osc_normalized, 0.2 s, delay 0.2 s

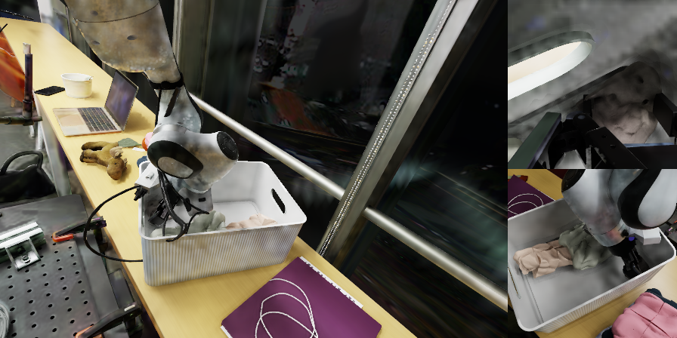R 494 147 26, -25 48 -84, 67 71 20, 62. Camera 292 -411 548, 60 63 -49, 78 -58 21

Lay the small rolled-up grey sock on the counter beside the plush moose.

[-0.018, 0.003, -0.009, -0.004, 0.006, 0.004, -0.31]
